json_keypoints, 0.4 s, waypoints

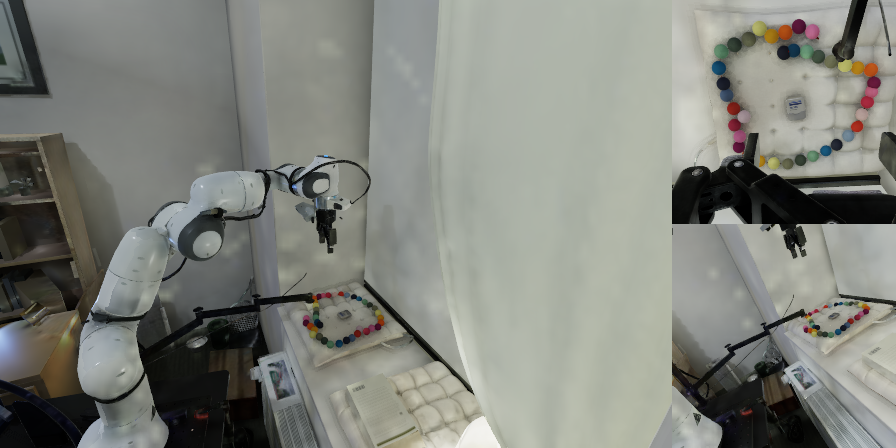R 594 369 404, 0 5 -100, -16 99 5, 86. Camera 392 -695 896, 21 92 -34, 98 -22 0
{"arm": {"points": [593.3, 363.5, 524.1, 602.0, 317.1, 401.7, 585.2, 421.6, 406.8]}}

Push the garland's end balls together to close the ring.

{"arm": {"points": [594.2, 364.7, 522.1, 602.3, 318.0, 399.8, 585.6, 422.7, 404.8]}}
